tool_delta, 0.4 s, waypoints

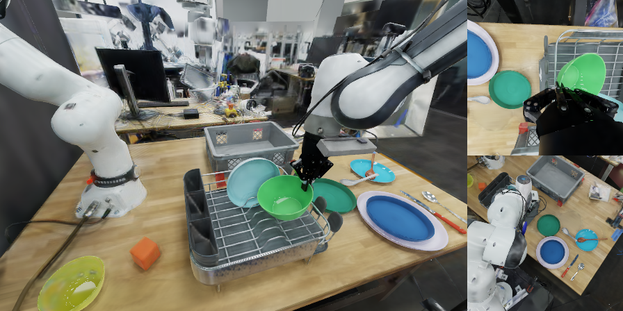R 221 375 419, -4 99 -13, -96 -8 -26, 4. Camera 528, 1 54 84, 100 -2 0

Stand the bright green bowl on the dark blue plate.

R497500499500500500497
